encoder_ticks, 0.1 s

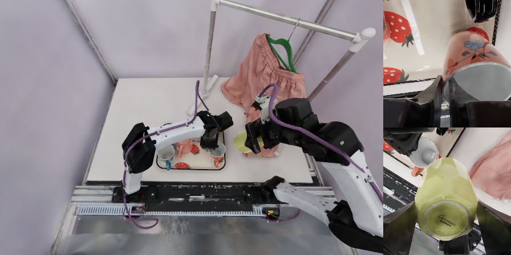R joints 34 55 82 -77 -1 5, 153 -192 308, 53 38 -76, 52 -85 -6, 77. L joints -60 114 95 -61 -8 -52, 197 -41 102, 19 -7 -98, -14 -99 5, 7. Camera -112 16 856, 49 3 -87, 1 -100 -3
2436,2670,2985,1176,2042,2105,77,1365,3350,3126,1356,1956,1461,7

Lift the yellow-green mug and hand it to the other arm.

2436,2670,2985,1176,2042,2105,36,1360,3353,3112,1353,1945,1462,0
